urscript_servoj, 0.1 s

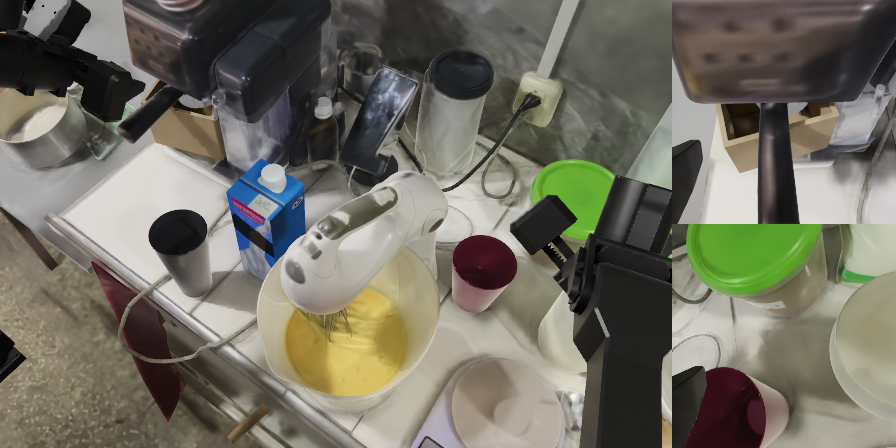R joints 13 108 97 -39 0 32, 493 -242 197, 63 15 -76, -19 -92 -34, 86. L joints 0 69 73 -45 -1 0, 346 365 290, 77 2 -64, 2 -100 -1, 86. Camera 47 -211 789, 46 33 -82, 59 -81 0
servoj([0.2288, 1.8786, 1.6875, -0.6766, -0.0056, 0.5524]) # right
rq_move(1) # right
servoj([0.0065, 1.1966, 1.2823, -0.7844, -0.0151, 0.0002]) # left
rq_move(0) # left

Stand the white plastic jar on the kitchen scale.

servoj([0.1906, 1.8180, 1.5664, -0.5671, 0.0068, 0.3257]) # right
rq_move(0) # right
